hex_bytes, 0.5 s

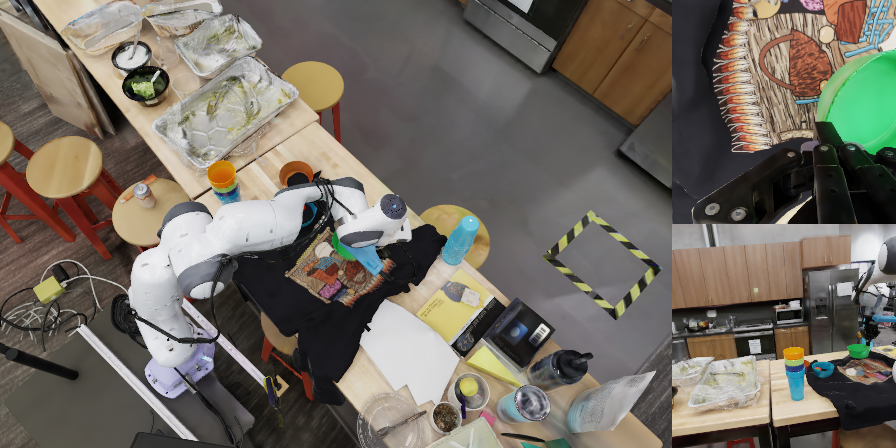R 107 1307 594, -12 99 10, -73 -15 67, 2. Camera 1449, 1 89 47, 100 -1 0

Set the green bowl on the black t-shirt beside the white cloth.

81C74D96E7FA80B7F6FF2
